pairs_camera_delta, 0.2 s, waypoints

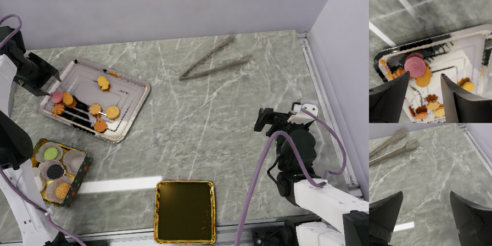R 276 -30 738, 10 -83 55, 99 12 2, 83. L -464 -130 855, -14 9 99, 58 -80 16, 57. Camera 790, -2 -39 -92

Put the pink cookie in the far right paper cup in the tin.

R: rotation rx=+0.1 ry=+0.0 rz=+0.0 | L: position x=-5 y=+20 z=+13 rotation rx=-3.4 ry=+0.6 rz=-1.5 grip=+1
